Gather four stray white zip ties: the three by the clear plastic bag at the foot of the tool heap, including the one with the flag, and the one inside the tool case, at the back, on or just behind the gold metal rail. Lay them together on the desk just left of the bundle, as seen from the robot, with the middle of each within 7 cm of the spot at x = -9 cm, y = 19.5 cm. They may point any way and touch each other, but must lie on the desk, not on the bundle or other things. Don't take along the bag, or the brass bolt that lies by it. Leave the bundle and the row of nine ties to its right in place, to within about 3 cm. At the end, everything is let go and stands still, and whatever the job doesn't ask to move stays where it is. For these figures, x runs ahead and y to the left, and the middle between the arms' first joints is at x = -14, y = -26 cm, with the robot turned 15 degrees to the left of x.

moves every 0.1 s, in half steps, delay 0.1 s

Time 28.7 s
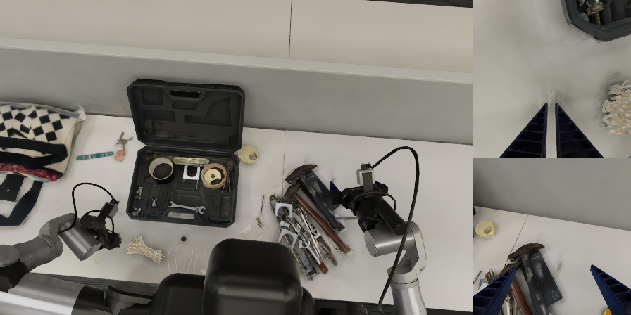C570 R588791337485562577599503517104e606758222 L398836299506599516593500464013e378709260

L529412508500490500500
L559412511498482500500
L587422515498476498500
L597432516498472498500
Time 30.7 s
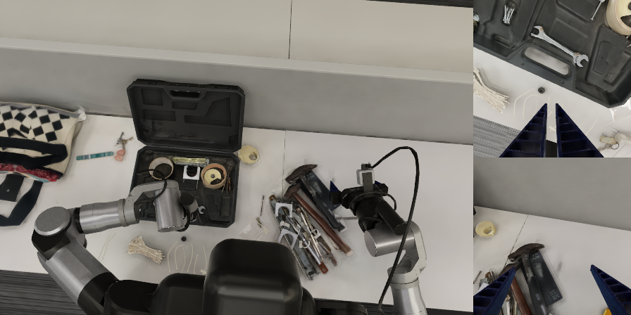C570 R588791337485562577599503517104e606758222 L464813308500600507591497540013e401739289

L565510511498480500500
L567510511498480500500
L567510511498480500500
L567510511498480500500e564506531
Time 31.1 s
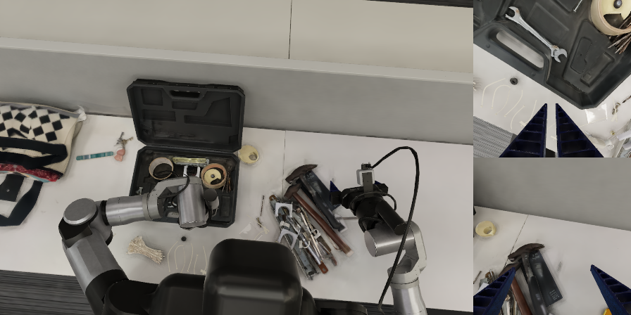C570 R588791337485562577599503517104e606758222 L479816310500600505584497554013e414745295

L565510511498480500500e564498531
L565510511498480500500
L567512509498480500500
L565512513498480500500
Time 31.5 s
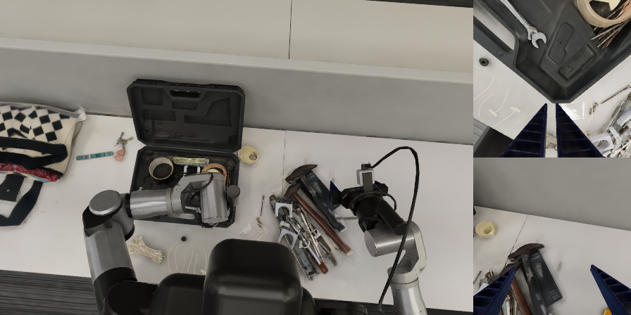C570 R588791337485562577599503517104e606758222 L493818312500600503575498567013e428747300

L565510513498478500500e567496515
L565510513498478500500e567492515
L565510511498480500500
L538506507498488502500
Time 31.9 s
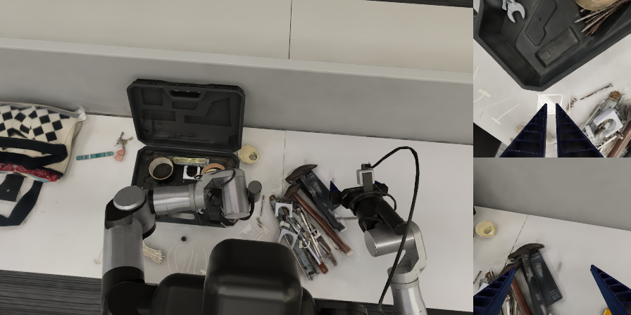C570 R588791337485562577599503517104e606758222 L507821314500600501563499578013e440748302

L530514506500490500500
L532522507498486500500
L534524503498488500500
L515512507500492500500
